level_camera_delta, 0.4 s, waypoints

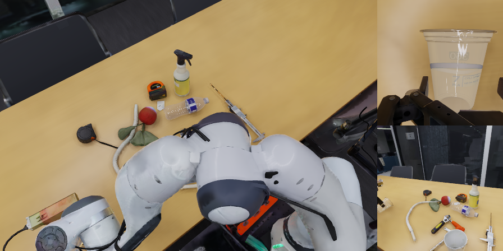R -352 1001 212, -15 95 28, 86 -1 52, 89. Camera 1057, 0 85 53, 100 0 0

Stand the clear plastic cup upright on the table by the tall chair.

R486533509501500502486
